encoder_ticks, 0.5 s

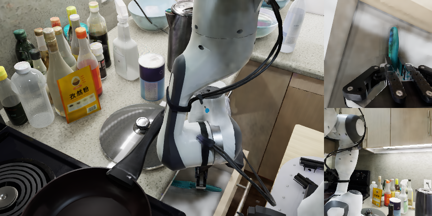R joints -6 33 13 -153 58 185 -75, 320 -16 -104, -6 3 -100, -40 92 6, 18. Camera 166 477 669, 37 -64 -68, -86 -50 0
1979,2424,2197,310,2706,4153,1196,18

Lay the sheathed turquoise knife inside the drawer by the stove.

1979,2419,2203,314,2746,4137,1152,0
